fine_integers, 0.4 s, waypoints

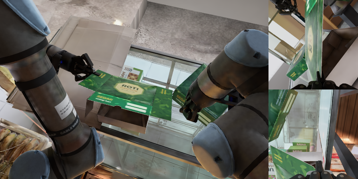R 310 -60 236, -1 20 -98, -100 -5 0, 1. L 416 304 119, -7 -98 -17, -62 18 -77, 2. Camera 5 -2 811, 49 17 -86, 32 -95 0
30977,-5959,23551,-21685,20586,2195,79,41581,30377,11948,6281,-20029,16428,164

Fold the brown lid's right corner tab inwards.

31391,-4349,24261,-21695,20614,2172,0,41537,30331,11962,6262,-20053,16453,0
